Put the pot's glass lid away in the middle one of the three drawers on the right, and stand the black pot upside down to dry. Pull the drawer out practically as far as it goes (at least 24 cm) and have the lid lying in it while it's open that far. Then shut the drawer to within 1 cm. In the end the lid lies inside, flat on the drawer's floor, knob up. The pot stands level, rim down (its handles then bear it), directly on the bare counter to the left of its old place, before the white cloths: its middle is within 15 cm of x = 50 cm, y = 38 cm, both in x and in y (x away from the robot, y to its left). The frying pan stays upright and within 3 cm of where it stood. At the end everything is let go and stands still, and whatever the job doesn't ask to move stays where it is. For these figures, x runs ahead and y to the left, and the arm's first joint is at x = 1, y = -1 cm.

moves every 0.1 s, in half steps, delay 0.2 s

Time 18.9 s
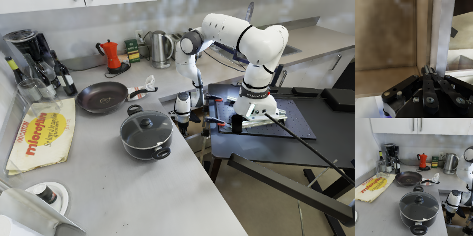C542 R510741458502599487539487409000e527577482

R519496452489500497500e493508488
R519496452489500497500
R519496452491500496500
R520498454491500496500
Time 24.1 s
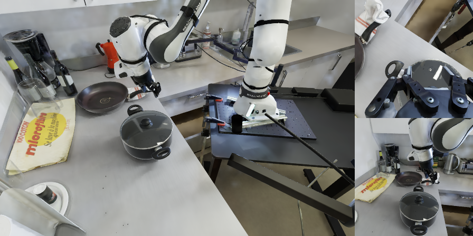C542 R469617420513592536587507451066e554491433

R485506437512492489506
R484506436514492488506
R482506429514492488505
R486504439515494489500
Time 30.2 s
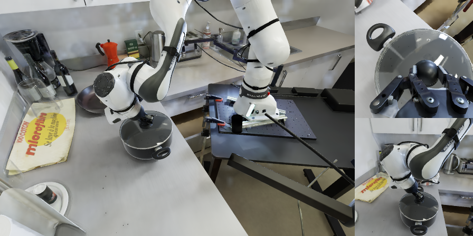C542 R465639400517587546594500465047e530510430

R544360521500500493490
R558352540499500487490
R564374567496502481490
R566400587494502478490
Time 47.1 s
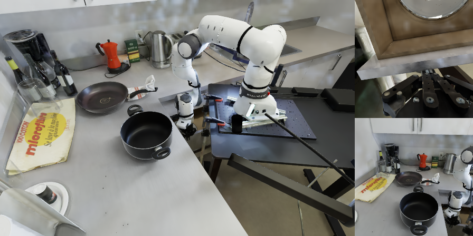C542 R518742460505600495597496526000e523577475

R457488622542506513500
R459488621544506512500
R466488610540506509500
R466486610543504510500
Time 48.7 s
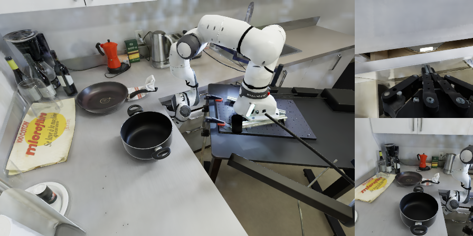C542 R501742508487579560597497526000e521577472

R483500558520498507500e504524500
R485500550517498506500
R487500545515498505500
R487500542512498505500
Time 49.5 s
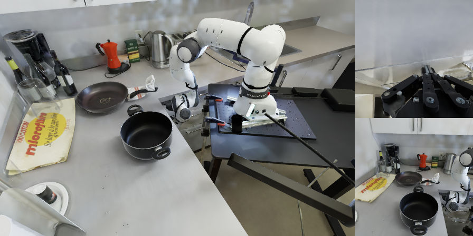C542 R499742515484573566596497527000e521580471

R482492552512498505500
R480492553512498505500
R480490553512498505500
R480490553512498505500
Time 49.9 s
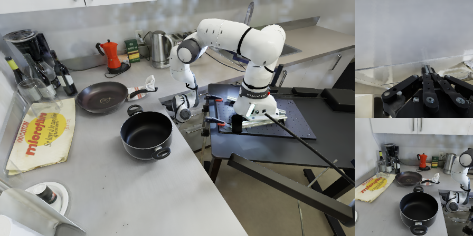C542 R499743515484573566596497527000e521581471

R480490553512498505500
R480490553512498505500
R480490553512498505500
R493480527511498503500
R505470501508498502500
R518460476505500501500
R520460470
R525422451497498495500
R526384441490496490500
R528348436480500489500
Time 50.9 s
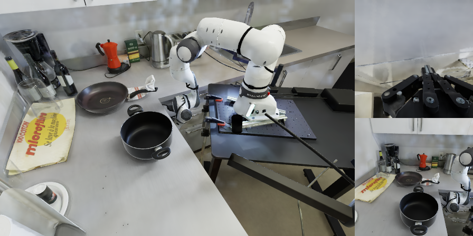C542 R501741511484573567596496527000e520576470

R523368452482500489500
R526354453478504490500
R529350446477506488500
R536338438476508486500
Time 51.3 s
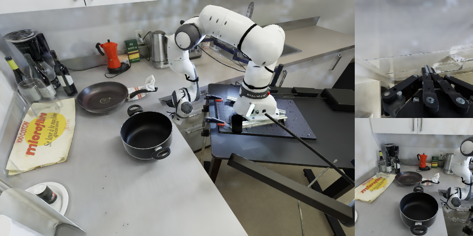C542 R502725504486579560596496527000e519559469

R531370457482508489500
R530364455490510490500
R528358449494512490500
R529344437496514489500
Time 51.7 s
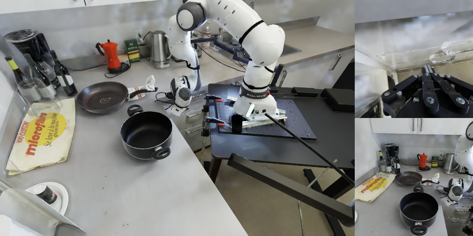C542 R504708496492586551597495524000e521540467

R522330430497512488500
R517366449499508491514
R519360452495506491507
R523356452489508488500
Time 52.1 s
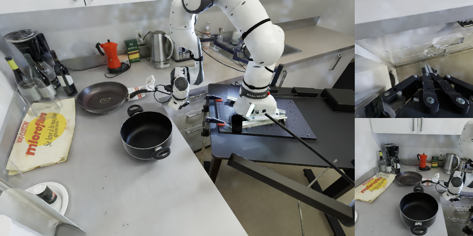C542 R505689487500587549598491516003e527523461

R522342446484510484504
R514328441480508486508
R512366454486504492514
R505372441487498494507
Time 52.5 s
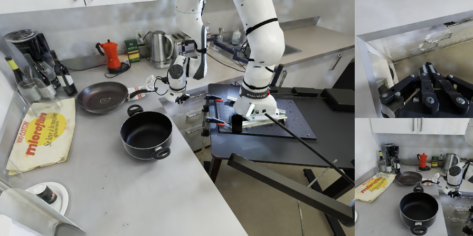C542 R505672480509590542598485510017e537508455

R501378430487496494508
R483380411488490495511
R470376404492484498508
R472392415495482499513
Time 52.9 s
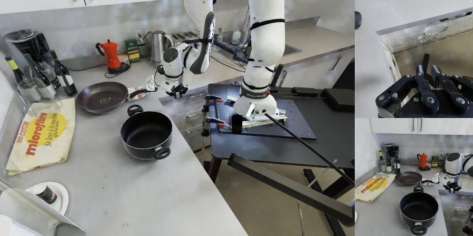C542 R500655468510593534598486512025e550495447

R474410427497482499507
R477428437498484501506
R487448454499488498500
R486452452499488498507
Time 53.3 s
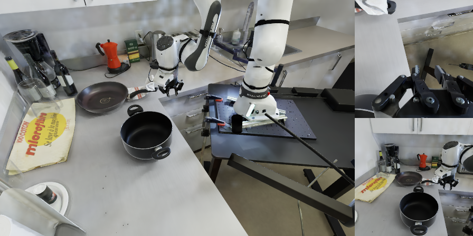C542 R492642455504595531597489521039e559489440

R480450449499486498507
R470444441500486500506
R475450452502488499500
R471448450502488499507
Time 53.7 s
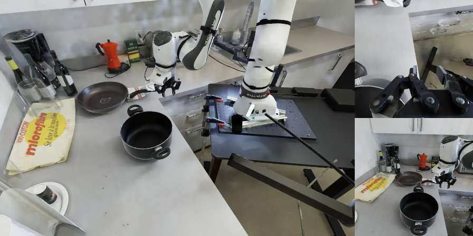C542 R488637446501596529596491527046e563487437

R469448446500486500507
R463444440500486500506
R472452451500488500500
R472452447500488500507
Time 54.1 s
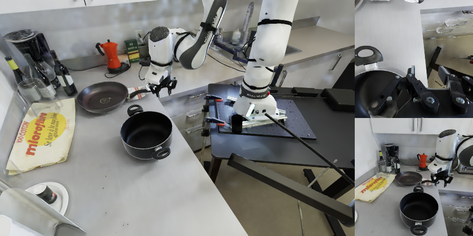C542 R482631437496596528594494533053e566486434

R473452442499488498507
R470450432499486498506
R476458442501488497500
R480464438502488499507
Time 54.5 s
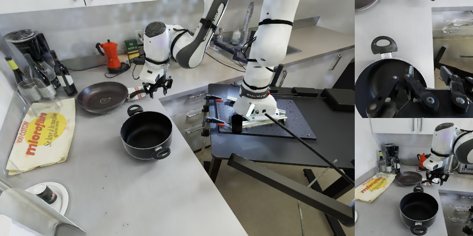C542 R476625428492596526592497538060e567486431

R485470430502490499507
R485472418502490499506
R491476432502492499500
R496488426502496499505
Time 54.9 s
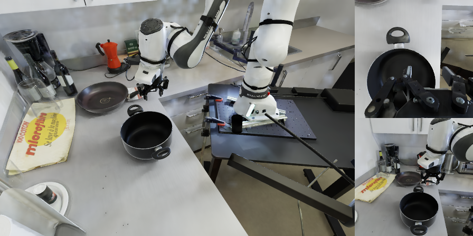C542 R472621418488596525590499544067e567486429

R501498421503498501505
R504504410504498500500
R502506427
R507516429506498499500
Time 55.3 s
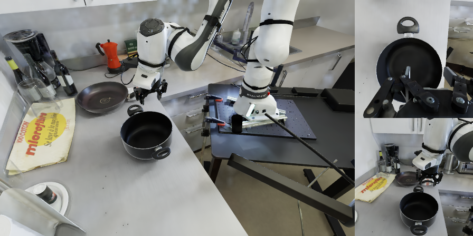C542 R471619406485596525588501547072e567486427

R510524430507498500500
R515530422509500499500
R513526435507500500500
R517530433509502499517
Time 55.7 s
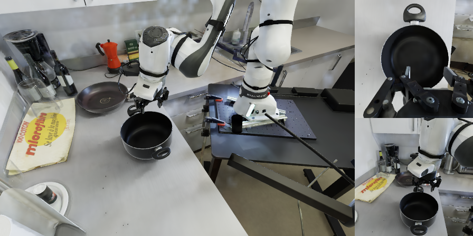C542 R473622394483595526587502549072e564487426

R519532433510502501517
R524538426510502501515
R520532438509502499505
R519534436509502499500
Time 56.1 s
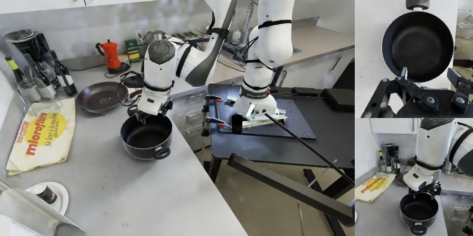C542 R477626384482594528587502550089e559489423

R518534434510502501500
R519538429511502503500
R517534437510502501500
R515532443508504502500
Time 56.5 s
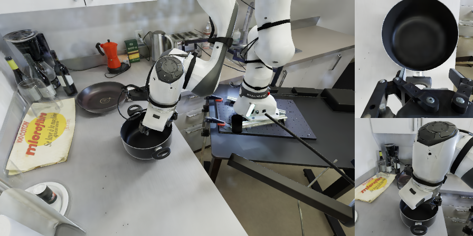C542 R481631374481593531587501550089e554492420

R511526452508504502500
R508524458508502502500
R507520464507502500500
R505516469507502500500
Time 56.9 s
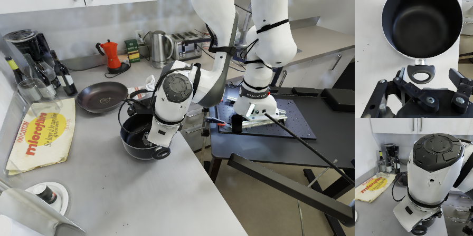C542 R485635365480592533587501550089e549496416

R503514477507502500500
R501510481507502500500
R502510483508502502500
R502508483508502502500
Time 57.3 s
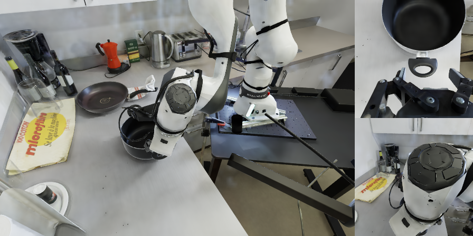C542 R486637361480592534587501549089e547498414

R503510482506502503500
R502508487505500501500
R500504493
R497502499505502501500
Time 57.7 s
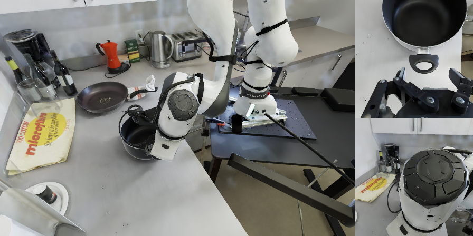C542 R487638359479592534587501549089e546499413

R497500499505502501500
R497500499505502501500
R494526513507500500500
R490552527
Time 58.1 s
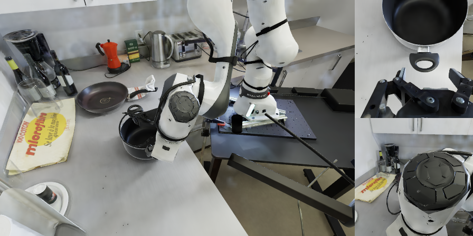C542 R487639359479591535587501549089e545500412

R485574534
R483588538
R481584527
R483576519
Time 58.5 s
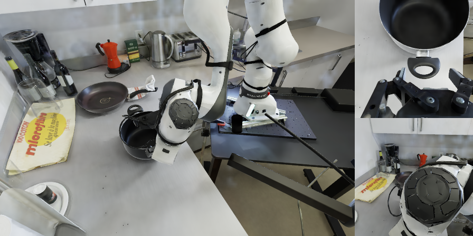C542 R485646364478590539587500549089e541503412

R484564512
R484558509
R489540504
R493526500
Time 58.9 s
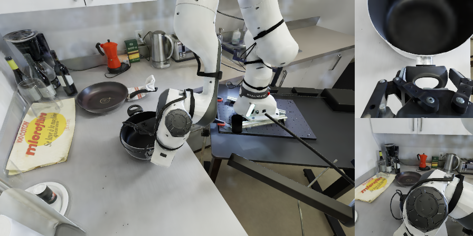C542 R483656368479590539587499549089e535508411

R497512495
R498506492
R498502492494498501460
R499504494496498500460
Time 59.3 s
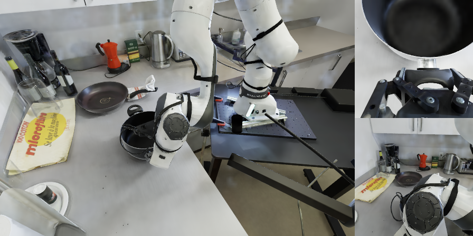C542 R483659368480590539587499549089e533511411

R499502498496498500460
R499502498496498500460
R499502498496498500460
R499502498497498499460
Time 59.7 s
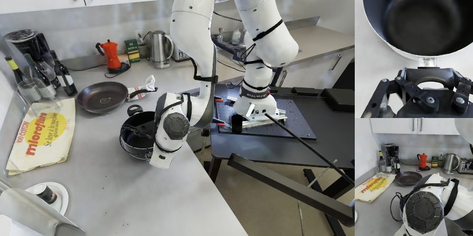C542 R482659368479590538587499549085e533511411

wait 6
R508482493
R516460488
R526438481
R534418478
R541392479497500499490
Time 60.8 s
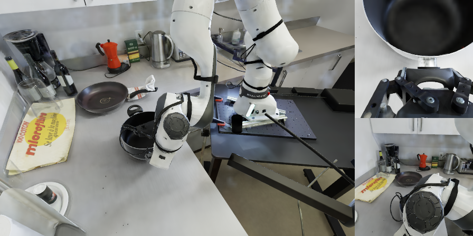C542 R483658366479591537587500549085e534509411

R546372487
R547356494499500498490
R548346503501500497490
R540342498500502496490
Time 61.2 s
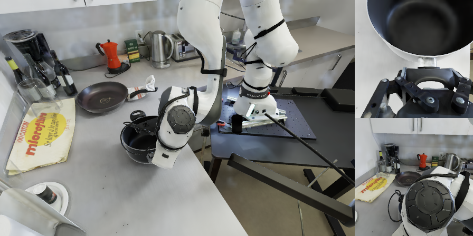C542 R488647358480592533588502548085e541503412

R532342491500502496490
R515348473496502493490
R500356456492504493490
R484362440488504491490
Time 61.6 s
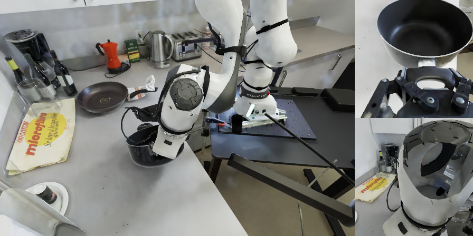C542 R491627352483594529589502546085e551495415

R471368426487506489490
R469378414483506487490
R470386404479506484490
R476408403478504482490
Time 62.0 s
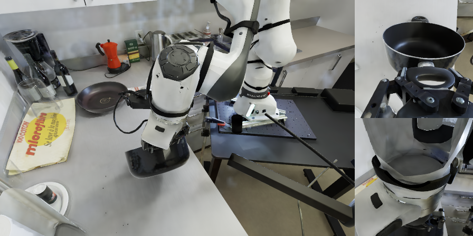C542 R488611340487597521591503542085e556492415

R482426404478502482490
R486440409478502482490e464522486
R491450408478502482490e463526484
R496454405476502482490
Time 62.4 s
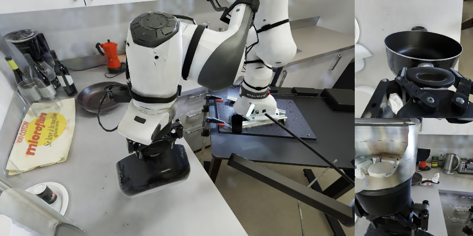C542 R485601326492599509593504538085e552495414

R496456405477500483490
R498460400475500484490
R497460395472500484490
R498462393470500485490
